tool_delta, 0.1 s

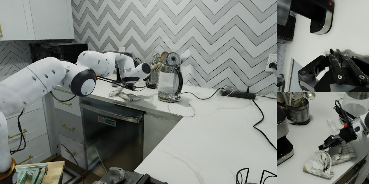R -97 368 1315, -41 51 75, 56 80 -23, 9. Camera 435, 0 30 95, 100 0 0

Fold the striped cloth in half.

R505504500497502495491
